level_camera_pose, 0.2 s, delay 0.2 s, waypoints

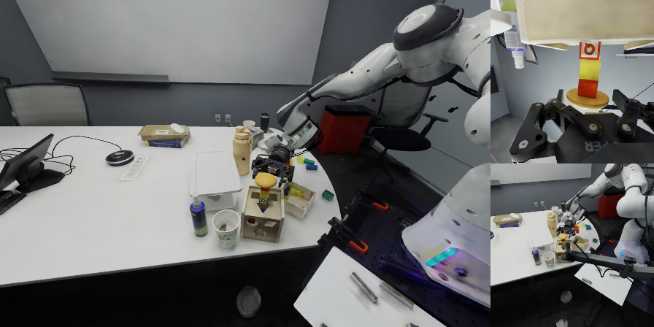R 84 380 456, -43 7 -90, 90 0 -43, 88. Camera 598, 2 56 83, 100 -4 0
R521595364457507410590500457088

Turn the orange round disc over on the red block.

R528589379457507410590499457088
